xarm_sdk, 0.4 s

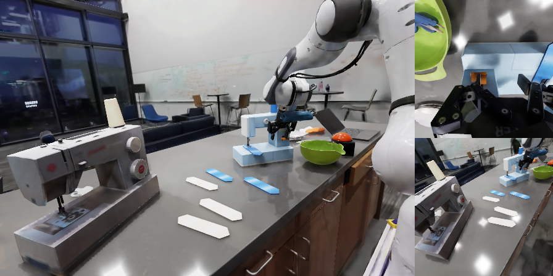R 552 -437 127, 28 -15 -95, 52 85 2, 72. Camera 31 491 414, 74 -63 -25, -66 -75 -7
arm.set_servo_cartesian([551.8, -437.3, 127.2, 178.7, 18.3, 148.2])
arm.set_gripper_position(695)

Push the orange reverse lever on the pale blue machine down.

arm.set_servo_cartesian([553.1, -438.8, 112.1, 179.8, 19.8, 148.5])
arm.set_gripper_position(698)
